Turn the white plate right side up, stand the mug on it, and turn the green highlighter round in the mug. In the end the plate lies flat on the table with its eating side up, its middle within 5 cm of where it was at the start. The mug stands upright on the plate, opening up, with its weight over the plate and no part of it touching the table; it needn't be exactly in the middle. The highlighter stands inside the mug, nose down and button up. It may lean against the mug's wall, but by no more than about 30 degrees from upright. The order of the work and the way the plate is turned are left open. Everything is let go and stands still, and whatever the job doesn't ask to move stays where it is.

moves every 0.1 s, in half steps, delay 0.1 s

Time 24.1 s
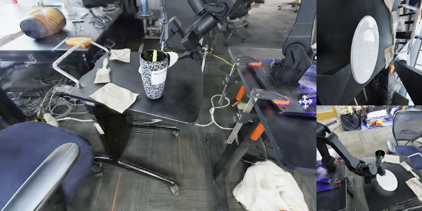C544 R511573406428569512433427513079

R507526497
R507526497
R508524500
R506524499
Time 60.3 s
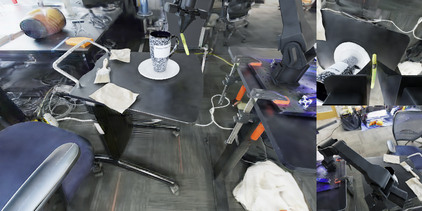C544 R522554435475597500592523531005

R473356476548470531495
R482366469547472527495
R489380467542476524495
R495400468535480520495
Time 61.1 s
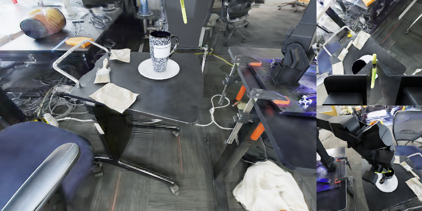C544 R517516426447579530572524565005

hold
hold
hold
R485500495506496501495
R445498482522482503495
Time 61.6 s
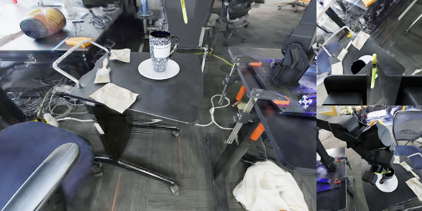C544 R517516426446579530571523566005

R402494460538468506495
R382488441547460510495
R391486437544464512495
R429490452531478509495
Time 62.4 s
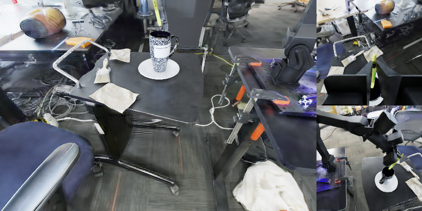C544 R492514413431563537548500588005

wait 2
R500508502
R496532501
R495564503
R498590502
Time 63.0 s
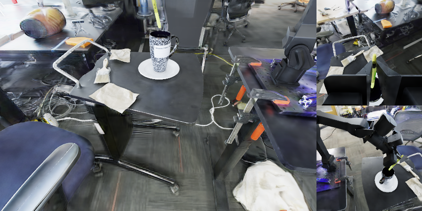C544 R491519413431562537548500588005

R502608498
R511612494
R519606490
R523594487
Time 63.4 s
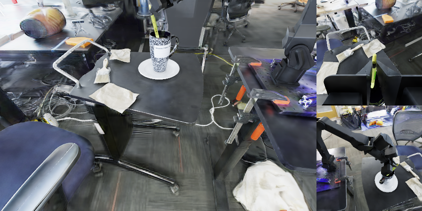C544 R493541412431563537548500588005

R523572489
R516544493
R507518497
R502504498
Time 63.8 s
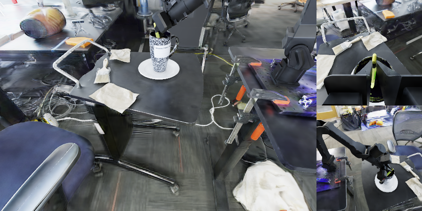C544 R497551410431562537548500588005

hold
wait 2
R502514500
R500526500
R498530500
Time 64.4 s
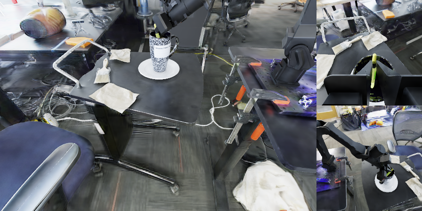C544 R497552410431562537548500588005

R500520500
R500514500
R500508500
R500504500
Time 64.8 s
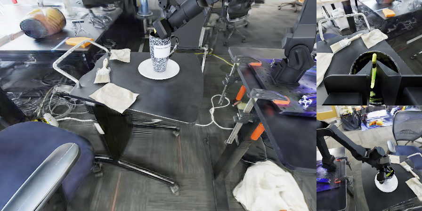C544 R497556410431562537548500588005

R500502500500500500514
R500502500500500500512
R500502500500500500511
hold
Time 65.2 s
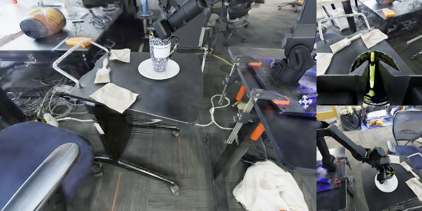C544 R497556410431562537548500588017

hold
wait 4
R503488497
R507476495
R509470496
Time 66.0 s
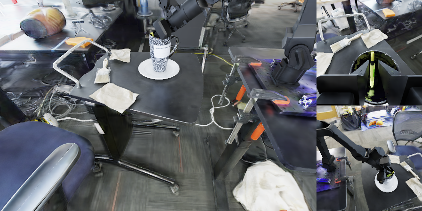C544 R497554410431562537548500588017

R509470496
R509470496
R507470495
R507470497
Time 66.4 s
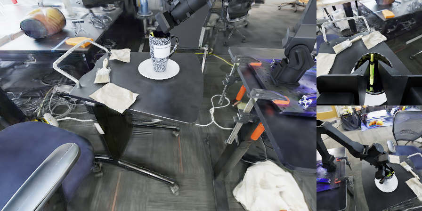C544 R499548409431562537548500588017

R507472495
R510472494500500500540
R511472494500500500540
R511472494500500500540
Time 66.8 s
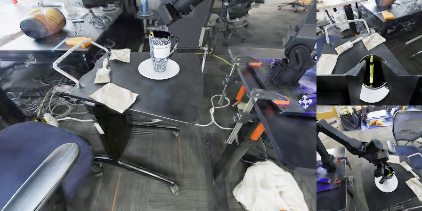C544 R501543408431563537548500588053

R510472494500500500533
R510472494502500500520
R511472494
R511472494
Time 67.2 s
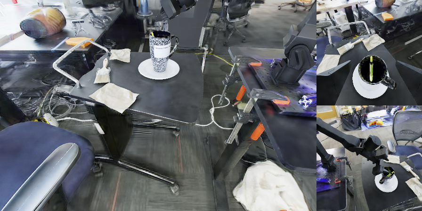C544 R503538407431562538548500588087

R510472494
R505482497
R500494498
hold
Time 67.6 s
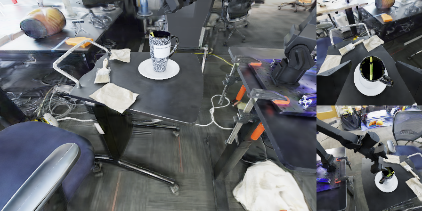C544 R504534406431562538548500588086

hold
hold
hold
hold
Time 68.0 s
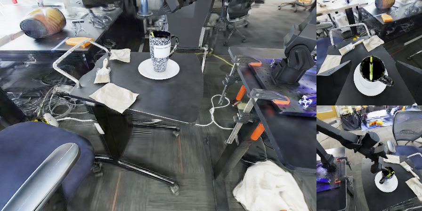C544 R504534406431562538548500588086

hold
hold
hold
hold
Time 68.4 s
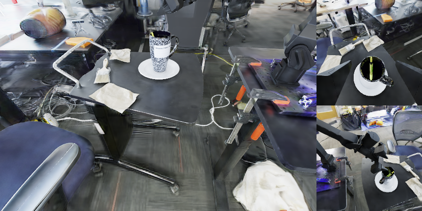C544 R504534406431562538548500588086

hold
hold
hold
hold
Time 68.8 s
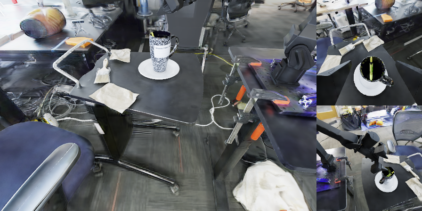C544 R504534406431562538548500588086

done
